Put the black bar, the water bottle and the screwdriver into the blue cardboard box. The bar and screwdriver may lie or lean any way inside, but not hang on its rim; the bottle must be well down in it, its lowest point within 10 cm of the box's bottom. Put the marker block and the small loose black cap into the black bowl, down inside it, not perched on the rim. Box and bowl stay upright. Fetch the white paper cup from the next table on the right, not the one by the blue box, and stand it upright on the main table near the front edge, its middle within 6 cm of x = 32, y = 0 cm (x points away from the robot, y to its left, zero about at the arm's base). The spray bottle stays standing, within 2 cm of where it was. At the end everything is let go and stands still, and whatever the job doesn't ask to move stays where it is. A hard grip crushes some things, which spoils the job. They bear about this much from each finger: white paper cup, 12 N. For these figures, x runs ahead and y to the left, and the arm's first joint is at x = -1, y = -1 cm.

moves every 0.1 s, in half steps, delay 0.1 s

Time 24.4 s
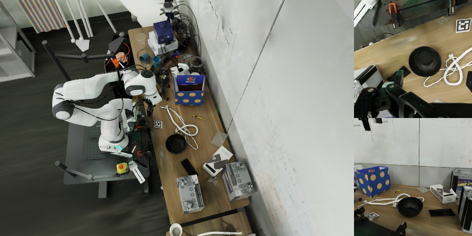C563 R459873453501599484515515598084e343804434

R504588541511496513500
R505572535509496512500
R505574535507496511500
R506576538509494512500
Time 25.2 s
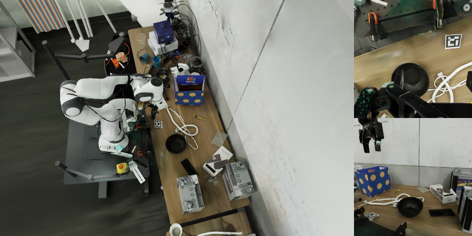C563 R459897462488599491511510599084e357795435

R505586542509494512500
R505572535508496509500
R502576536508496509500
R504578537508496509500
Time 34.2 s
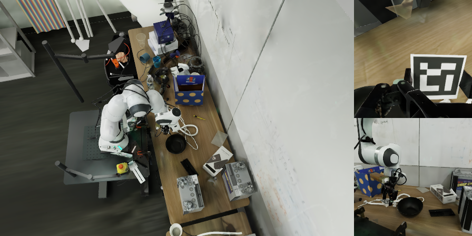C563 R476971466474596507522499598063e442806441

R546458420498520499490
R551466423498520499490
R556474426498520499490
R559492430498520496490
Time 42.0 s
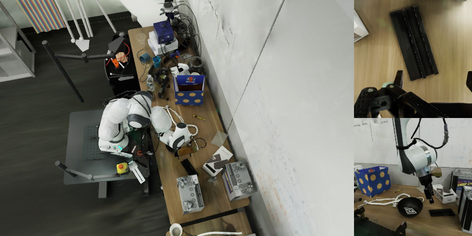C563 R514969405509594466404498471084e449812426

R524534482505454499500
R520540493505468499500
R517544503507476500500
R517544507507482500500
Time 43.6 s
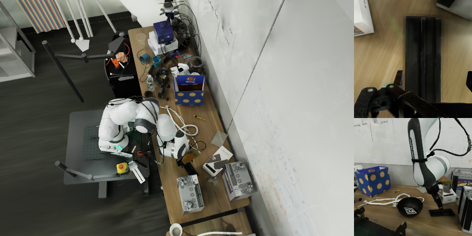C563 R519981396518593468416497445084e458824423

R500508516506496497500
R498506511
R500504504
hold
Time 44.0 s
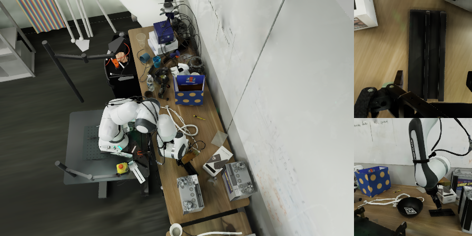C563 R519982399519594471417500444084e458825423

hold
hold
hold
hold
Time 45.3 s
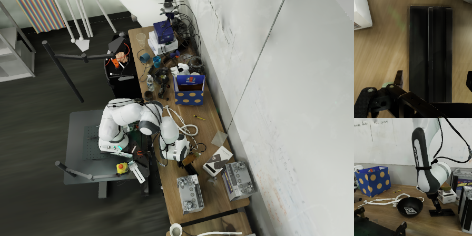C563 R520990397518594471416499446084e462832423

R509524501
R506522501
R505522503
R503520502
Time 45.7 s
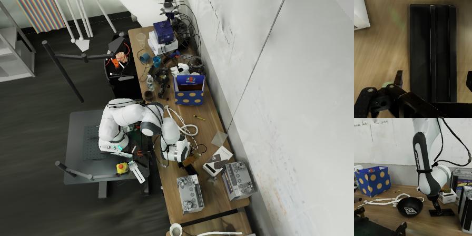C563 R521993397518594470415499447084e464835423

R503516502
R503510502
R503506502
R503502502
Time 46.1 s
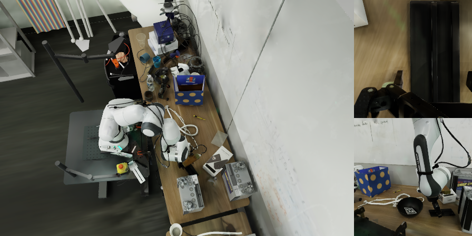C563 R521995397518594471415499447084e465837423

hold
hold
R499502502502500501460
R499502502502500501460
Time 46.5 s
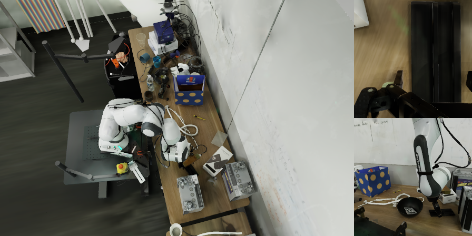C563 R521995397518594471415500447082e465837423

R499502502502500501460
R500500500502500501460
R498502499500500500460
R498502499500500500460
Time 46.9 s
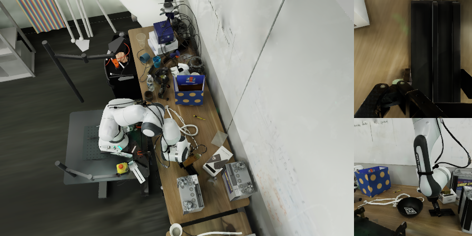C563 R522995397518594471415500447065e465837423

R498500499500500500460
R498500499
R498500499
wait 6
R495468504
R493436508
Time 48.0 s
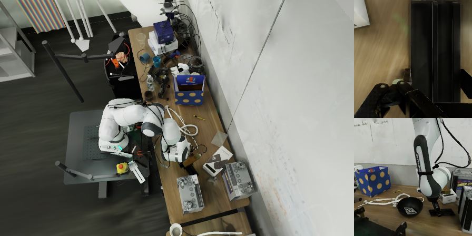C563 R522995397518594471415500447065e465836423

R484392520502504501490
R473354535502506501490
R449338556499508502490
R444372544495506504490
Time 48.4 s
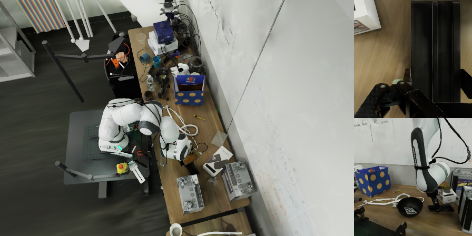C563 R523986400519594473414503449065e461829423

R426380556494508506490
R418412561496510507490
R413430570496512507490
R412442576494514506490
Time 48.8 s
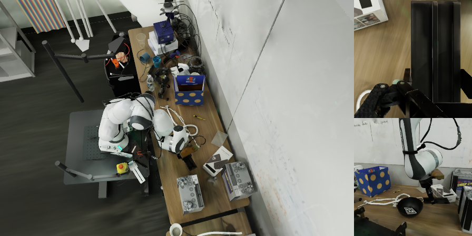C563 R516971410518594472412503452065e450814426

R427454557494512506490
R431460559494514503490
R431466559495516501490
R426468568495518501490
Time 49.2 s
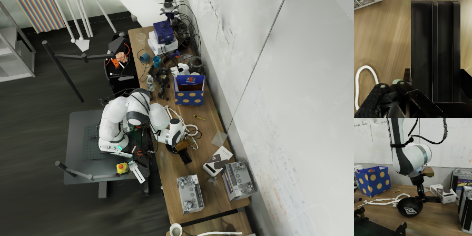C563 R509968419516595472410502456065e446809430

R437470553495514501490
R436470555495514501490
R435472557495516501490
R428474565495518501490
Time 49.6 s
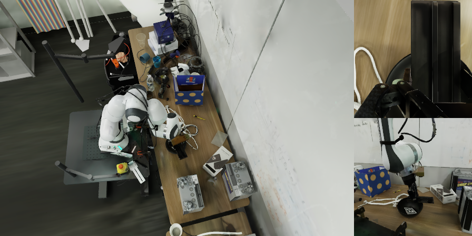C563 R501967429514595471408502462065e443806434

R438476552492514502490
R437476553492514502490
R436478555493514500490
R429480563495516501490
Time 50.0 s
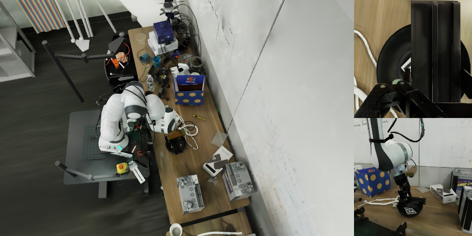C563 R494967439511595470406501467065e440805438

R440480548493514500490
R439480550493514500490
R438482552493514500490
R431484559493516500490
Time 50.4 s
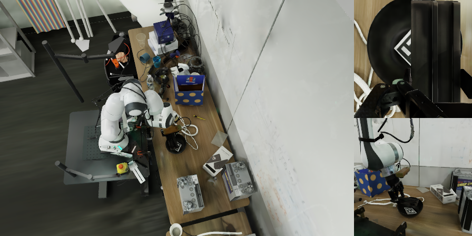C563 R487967449509595470404501473065e439804442

R441484547493512500490
R440486548493512500490
R439490550493514500490
R435494557493516500490
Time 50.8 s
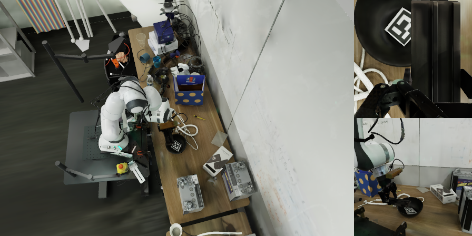C563 R480968459507595470402501478065e438803446

R443494543493512500490
R444506544493512500490
R443518546492514502490
R439530553492514502490
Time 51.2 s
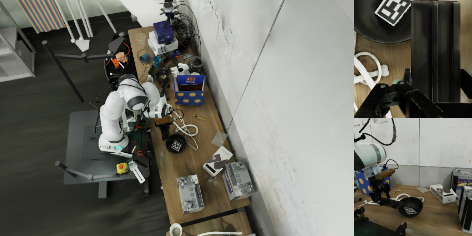C563 R473969469506595470401501484065e437804450

R453528542492512502490
R471548530492508502490
R487566518492506502490
R498580511492504502490
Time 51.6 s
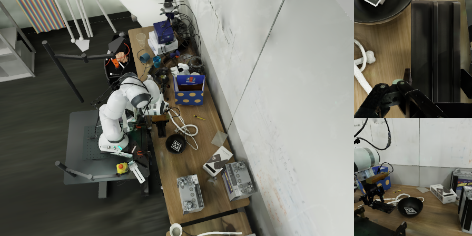C563 R466975477504595469401500489065e441809455

R502566504493502500490
R504564500493500500490
R505556499494500499490
R505550499
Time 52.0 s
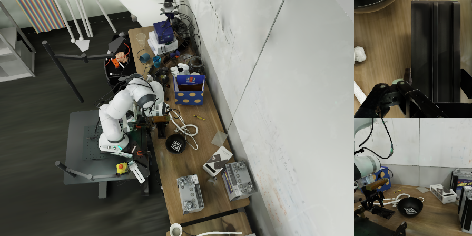C563 R466984477502595468401499490065e447815459

R504544500
R503536499
R504530498
R502524497
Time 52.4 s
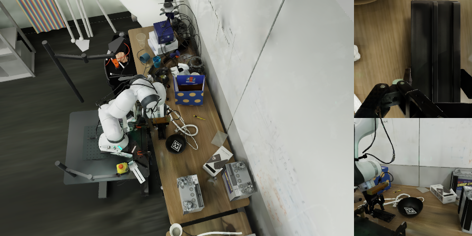C563 R466991478502594467400499490065e451821462

R503522495
R503520495
R503520495
R502514497
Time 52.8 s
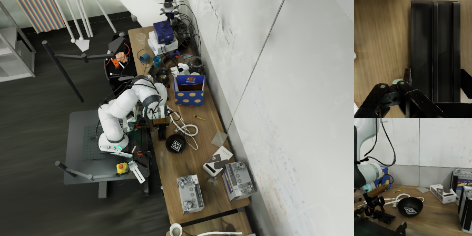C563 R466993478502594467400499490065e452824463

R502508497
R502504497
R502500497497498498519
R500500496497498498519
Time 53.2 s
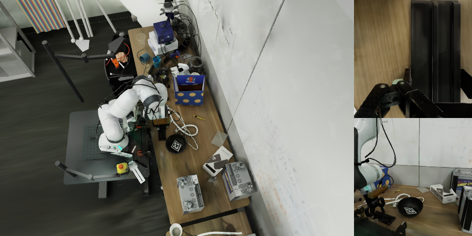C563 R467995478503594467400499490065e453826464

R499498497498500499519
R499498497498500499513
hold
hold
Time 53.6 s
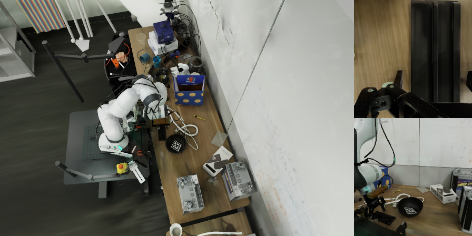C563 R467995478504594466401500489084e452826466

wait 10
R500492504491500499500
R498484511482500499500
R497480521471500497500
R499478534463496497500
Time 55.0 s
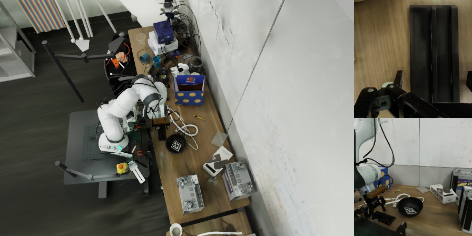C563 R466995477504592461400500491084e452826467

R499482538458496497500
R498490540457496498500
R498504531468496503500
R498516524472498505500
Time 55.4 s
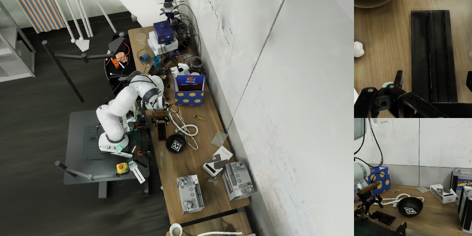C563 R466990482508582444401503490084e448827474

R499520518474498506500
R499520513474500506500
R497524517478500506500
R494528518483500506500
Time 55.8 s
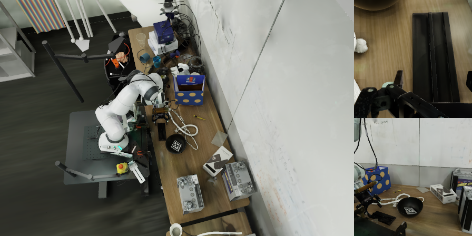C563 R467990484509574433401503490084e447832481

R494528515486500508500
R494524510489500507500
R495518509493500508500
R496512507496500507500
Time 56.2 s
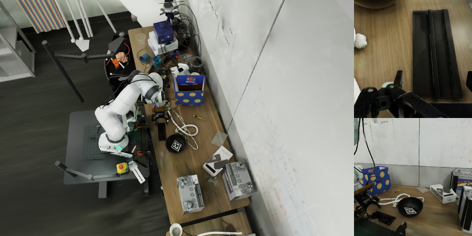C563 R466993485510570430401503490084e447837484

R494508506496500507500
R495506504496500507500
R494506503496500507500
R493508505499500506460
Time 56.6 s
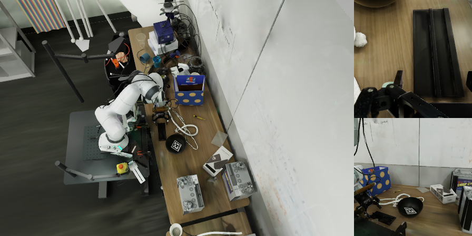C563 R467993485509570429401502490084e447838484

R495506504500498504460
R496504502498498503460
R500500500499500502460
R500500500500500500460
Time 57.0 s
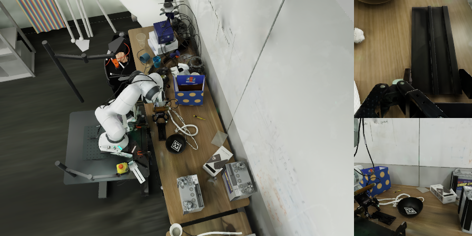C563 R466994486508569428401500489065e447839485

R500500500500500500460
R500500500500500500460
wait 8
R499470506
R499442513503500499490
R501404535515500502490
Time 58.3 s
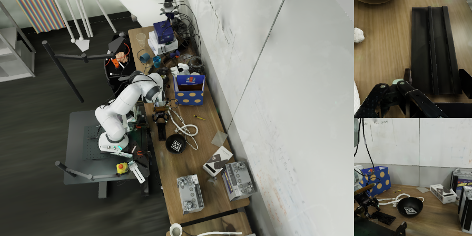C563 R466993486507569428401499489065e447838484

R502370552527500502490
R512350560537500503490
R523344560545502503490
R537348552545502503490
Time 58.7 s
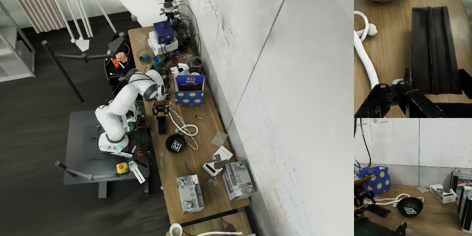C563 R467980498506577437401499490065e444827480

R547356546543502502490
R556366544540502502490
R558374547540502502490
R561378549538502501490
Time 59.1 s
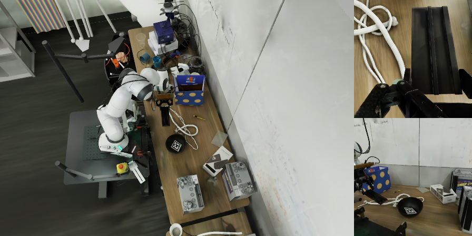C563 R475960508503589454400499491065e438812468

R565380551537500500490
R571380553535500499490
R575382557535502499490
R581382561535502499490
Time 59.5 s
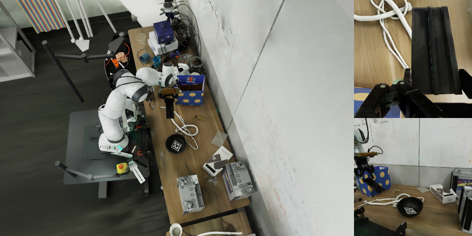C563 R485943518500596470400498492065e433805460

R584384563536502498490
R586386564536502498490
R586386564534502497490
R587388565533504498490
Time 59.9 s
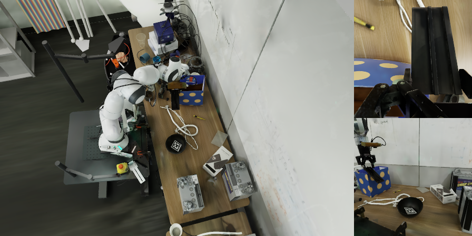C563 R497926528499599488400498493065e431802456

R589390566535504499490
R590392568535504499490
R592396569534504501490
R585416568532502500490
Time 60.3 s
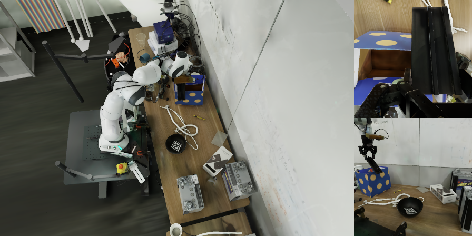C563 R509910539500600506400500495065e432802454

R578434566531502502490
R570454559529502503490
R557468545521502503490
R550480541520502502490
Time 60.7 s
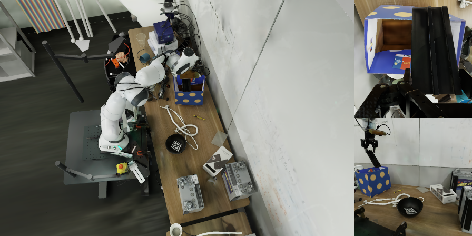C563 R518899549499598521400500496065e436804454

R545488538518502501490
R540490535516502500490
R540492530515502497490
R538492527515504497490
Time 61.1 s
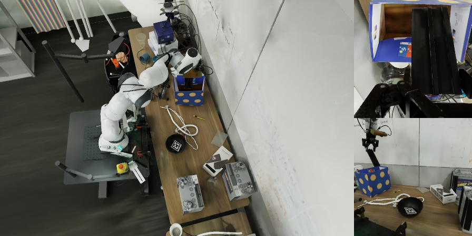C563 R523898555497596529400498496065e440808455

R535492523514504496490
R533492519511502497490
R531492518511502497490
R531490518511502497490
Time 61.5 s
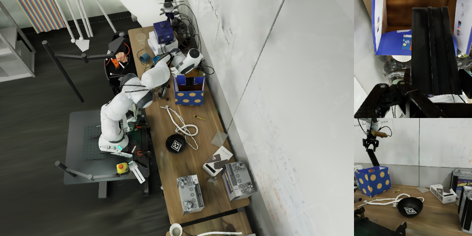C563 R525898557497595532400498497065e442809455

R529492514511502497490
R527492509509502496490
R523494504507502495490
R520494502505502496490
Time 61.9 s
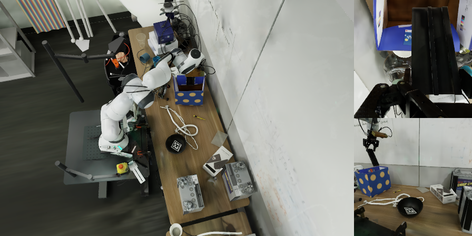C563 R526898559497594535400498497065e444811456

R518492501505502496490
R516492500505502496490
R514494499
R510498499
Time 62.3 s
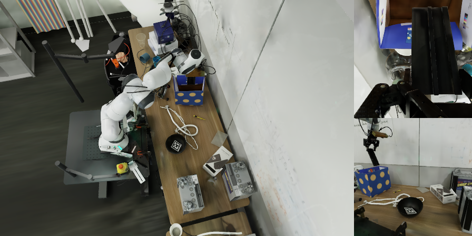C563 R528897560498593536400499498065e444811455

R505500499
hold
hold
hold
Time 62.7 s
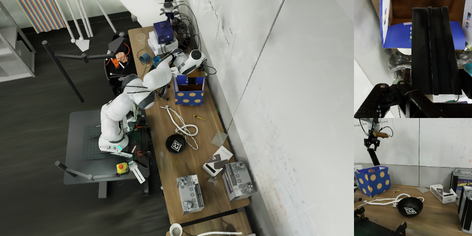C563 R529897560499593537400500498065e445811455

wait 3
R507530495498506499490
R514558492497512501490
R513586489497512501490
R510606487496510500490
R507612488494508499490
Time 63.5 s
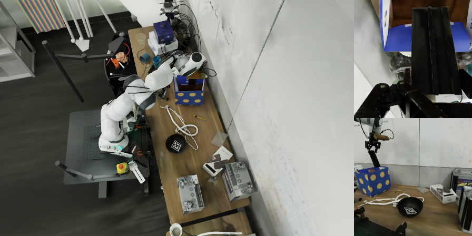C563 R531903560499592539400499500065e447813455

R502580492492506498490
R500576493492506498490
R500576493490506497490
R498582492490506497490
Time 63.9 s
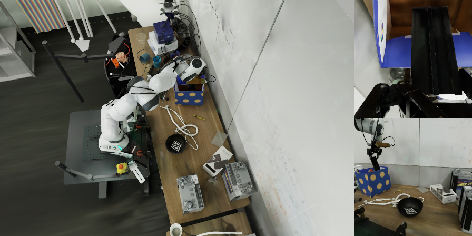C563 R531917559499592538400498501065e451818456

R498594492490506497490
R498602492490504497490
R500594493490504497490
R500594493490504497490
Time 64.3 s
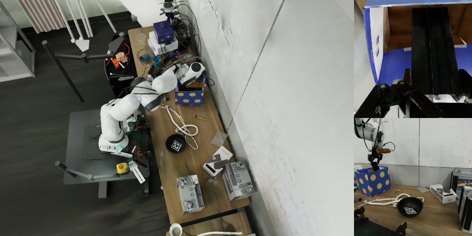C563 R531930559499593537400498502065e454823458

R501594494488504497490
R503582495488504497490
R505580499489506496490
R509572501490506497490
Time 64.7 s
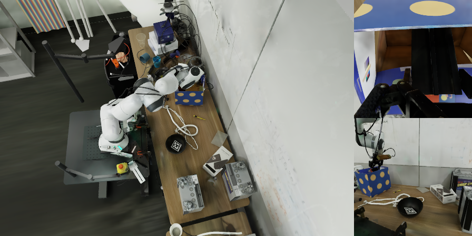C563 R530943558499594534400498501065e457829461

R511566502490504497490
R511558502490504497490
R513548501491504495490
R513540501493504496490
